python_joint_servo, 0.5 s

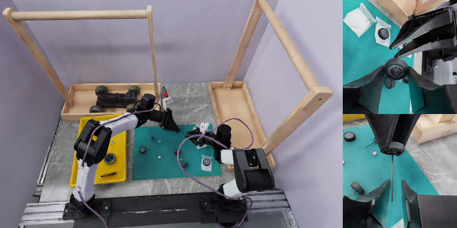R joints 1 85 19 48 -57 -24, 310 -164 102, 49 85 -16, 87 -48 14, 19. L joints -35 125 87 4 59 -21, 336 -107 129, -12 -95 -29, -67 -14 73, 38. Camera -156 -49 972, 57 -3 -82, -5 -100 1
right.servo_j([0.009, 1.491, 0.337, 0.832, -1.002, -0.412])
right.gripper.move(0.019)
left.servo_j([-0.618, 2.174, 1.519, 0.070, 1.022, -0.370])
left.gripper.move(0.038)

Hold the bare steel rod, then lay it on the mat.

right.servo_j([0.008, 1.511, 0.325, 0.870, -1.022, -0.380])
left.gripper.move(0.023)
